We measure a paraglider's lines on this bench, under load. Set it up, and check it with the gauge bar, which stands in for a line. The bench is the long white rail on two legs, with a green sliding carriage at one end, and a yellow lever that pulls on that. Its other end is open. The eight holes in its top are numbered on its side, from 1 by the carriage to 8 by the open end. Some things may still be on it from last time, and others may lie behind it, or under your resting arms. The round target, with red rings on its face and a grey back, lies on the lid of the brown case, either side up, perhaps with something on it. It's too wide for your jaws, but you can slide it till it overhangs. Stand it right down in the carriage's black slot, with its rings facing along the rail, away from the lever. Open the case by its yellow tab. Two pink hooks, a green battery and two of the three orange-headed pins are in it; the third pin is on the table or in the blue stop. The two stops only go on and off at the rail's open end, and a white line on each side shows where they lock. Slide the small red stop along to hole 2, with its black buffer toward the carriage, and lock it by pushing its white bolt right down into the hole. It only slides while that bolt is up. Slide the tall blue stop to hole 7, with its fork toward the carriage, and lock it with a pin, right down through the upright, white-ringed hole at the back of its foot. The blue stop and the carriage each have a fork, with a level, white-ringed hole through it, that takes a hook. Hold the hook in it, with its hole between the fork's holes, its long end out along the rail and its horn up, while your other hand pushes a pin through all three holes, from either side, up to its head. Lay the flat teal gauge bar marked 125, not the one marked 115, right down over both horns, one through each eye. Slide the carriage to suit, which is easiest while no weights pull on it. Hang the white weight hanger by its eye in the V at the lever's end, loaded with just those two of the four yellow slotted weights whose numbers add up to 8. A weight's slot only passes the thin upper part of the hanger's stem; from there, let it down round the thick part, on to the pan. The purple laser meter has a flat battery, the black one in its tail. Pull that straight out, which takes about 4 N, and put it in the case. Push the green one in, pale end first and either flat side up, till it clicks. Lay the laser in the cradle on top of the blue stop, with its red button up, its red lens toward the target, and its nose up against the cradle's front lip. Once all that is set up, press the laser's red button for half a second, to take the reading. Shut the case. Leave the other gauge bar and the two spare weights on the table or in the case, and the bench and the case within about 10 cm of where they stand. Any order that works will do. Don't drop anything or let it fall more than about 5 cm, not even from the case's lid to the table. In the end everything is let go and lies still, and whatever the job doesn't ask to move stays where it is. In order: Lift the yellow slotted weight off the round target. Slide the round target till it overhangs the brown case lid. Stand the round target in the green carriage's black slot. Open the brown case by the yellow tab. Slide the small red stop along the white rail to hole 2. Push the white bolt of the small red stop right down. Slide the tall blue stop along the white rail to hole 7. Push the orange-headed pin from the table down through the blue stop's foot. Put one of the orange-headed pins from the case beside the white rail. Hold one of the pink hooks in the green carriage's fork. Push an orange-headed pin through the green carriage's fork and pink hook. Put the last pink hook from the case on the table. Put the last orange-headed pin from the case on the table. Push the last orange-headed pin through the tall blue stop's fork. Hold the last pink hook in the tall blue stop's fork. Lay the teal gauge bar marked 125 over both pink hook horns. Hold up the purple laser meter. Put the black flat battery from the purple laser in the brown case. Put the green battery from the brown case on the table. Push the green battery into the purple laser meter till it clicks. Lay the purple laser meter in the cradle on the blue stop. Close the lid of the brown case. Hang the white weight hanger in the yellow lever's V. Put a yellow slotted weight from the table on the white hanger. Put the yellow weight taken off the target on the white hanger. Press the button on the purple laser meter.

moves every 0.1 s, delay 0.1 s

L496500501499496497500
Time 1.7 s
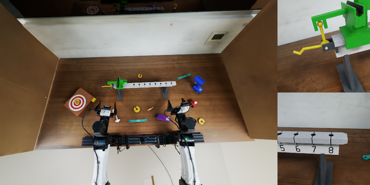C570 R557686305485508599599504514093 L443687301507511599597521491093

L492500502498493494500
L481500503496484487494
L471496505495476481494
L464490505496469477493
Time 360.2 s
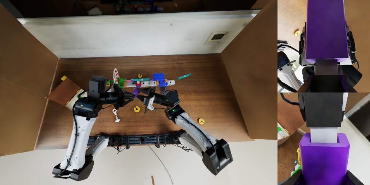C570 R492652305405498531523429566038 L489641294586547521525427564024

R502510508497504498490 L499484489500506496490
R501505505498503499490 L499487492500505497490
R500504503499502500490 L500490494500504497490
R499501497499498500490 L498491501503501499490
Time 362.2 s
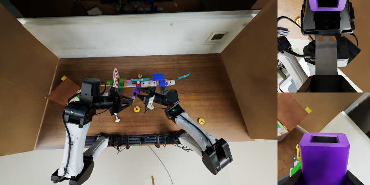C570 R492653306406499533524429566038 L487633286587546517526428564024

R500497499 L499502503
R500498499
hold
hold
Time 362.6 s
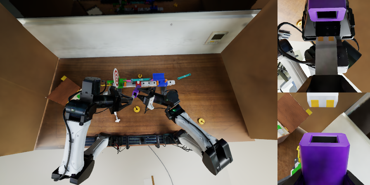C570 R492653306405499532524429566038 L487633287586547517527428564024

hold
hold
hold
L498496497
L495493494
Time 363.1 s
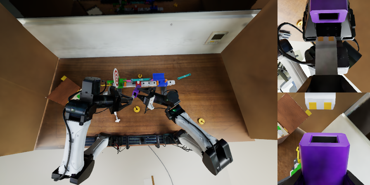C570 R492652305405498532524429566038 L486633287586548517527429565024

L487486491503500500490
L481480489505501500490
L473493513517503505490
L469508538528506510490
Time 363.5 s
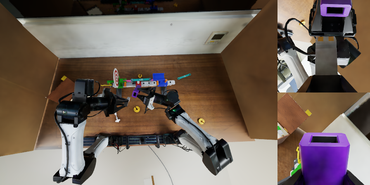C570 R492652305405498532524429566038 L480630284584550519526430567024

L463526552532509515490
L459534553533510518490
L454540548533511521490
L451545543529512523490
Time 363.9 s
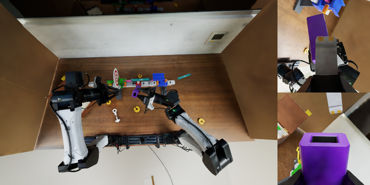C570 R492652305405498532524429566038 L467636301578553533537418543024

L447549537527513525490
L444551533525513526490
L441552525523514526490
L440552520522515527490
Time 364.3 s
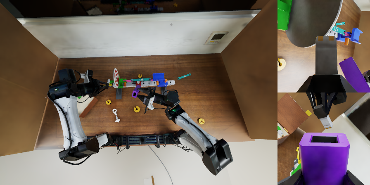C570 R492652305405498532524429566038 L446651316566560544561422514024

L439554513520516527490
L440555508518517527490
L440556500516518527490
L440557496515519527490
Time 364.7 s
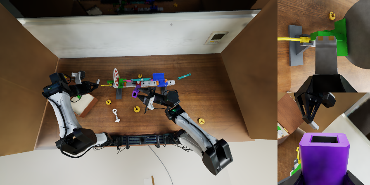C570 R492652305405498532524429566038 L424666321554567550580441492024

L442558488513520527490
L444558484512521527490
L447558477511522526490
L449559473509523526490
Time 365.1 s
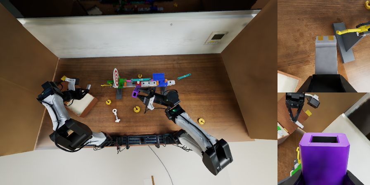C570 R492652305405498532524429566038 L403683317543573553590467473024

L453560466508524525490
L457560463507525525490
L468555466505522520490
L479549472504520516490
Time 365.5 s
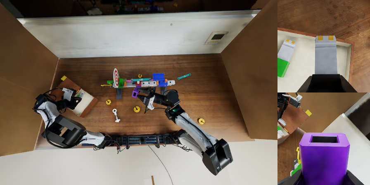C570 R492652305405498532524429566038 L385699307533578552589493455024

L494539483502514509490
L503531490501510504490
L508520495500506500490
L509514496499503498490
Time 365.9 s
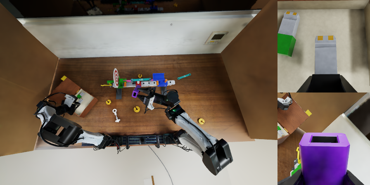C570 R492652305405498532524429566038 L381708304532580551583502445024

L508511497
L508510497
L508510497
L508510497499500497490
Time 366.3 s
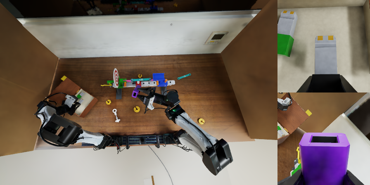C570 R492653305405498532524429566038 L381708303532580550583502444024

L507508498
L504504499
L502502500
hold
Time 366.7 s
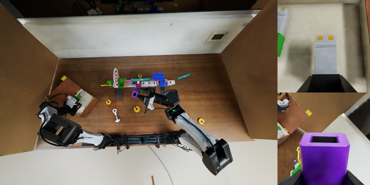C570 R492653305405498532524429566038 L383710303533580550583500444024

hold
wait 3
L500501501
L500502500
L501505499
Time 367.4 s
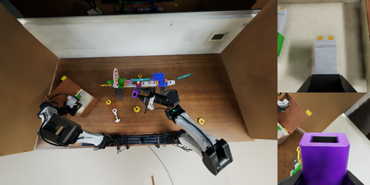C570 R492653305405498532524429566038 L383711303533580550583500444024

L501507499
L500507499
L500507498
L499507498500500501490
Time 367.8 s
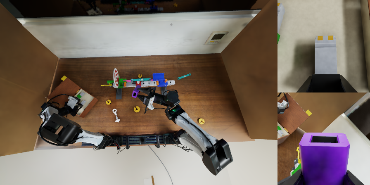C570 R492653305405498532524429566038 L383713302533580549583500444024

L499506497
L499507497
L499508496
L498508496
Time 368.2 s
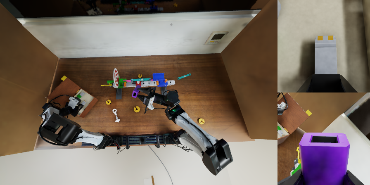C570 R492653305405498532524429566038 L383716302533580550583501444024

L498507496499500500490
L498510495
L500500500500500500490
hold
